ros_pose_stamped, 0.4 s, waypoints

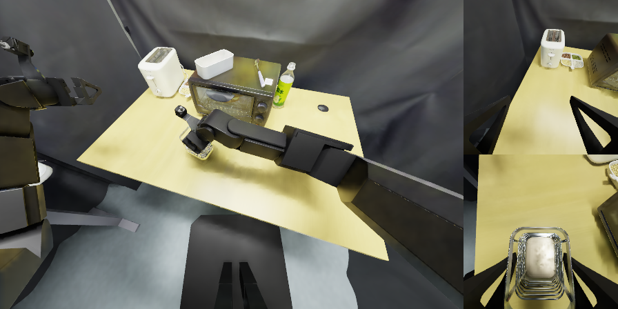R 514 159 101, 30 55 -78, 88 -48 0, 75. L 598 493 247, 87 -2 -50, -2 -100 0, 100. Base. Camera 218 22 500, 50 0 -87, 0 -100 0
right_pose: {position: {x: 0.5144, y: 0.1590, z: 0.1014}, orientation: {x: -0.810, y: -0.483, z: -0.286, w: 0.167}}
right_gripper: {position: 0.0755}
left_pose: {position: {x: 0.5976, y: 0.4929, z: 0.2469}, orientation: {x: 0.866, y: -0.008, z: 0.499, w: 0.006}}
left_gripper: {position: 0.0996}
base: {forward: 0.0000, left: 0.0000, turn_left: 0.000}

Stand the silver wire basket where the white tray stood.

right_pose: {position: {x: 0.5128, y: 0.1587, z: 0.0900}, orientation: {x: -0.812, y: -0.483, z: -0.280, w: 0.168}}
right_gripper: {position: 0.0711}
left_pose: {position: {x: 0.5978, y: 0.4926, z: 0.2468}, orientation: {x: 0.866, y: -0.008, z: 0.500, w: 0.007}}
left_gripper: {position: 0.1000}
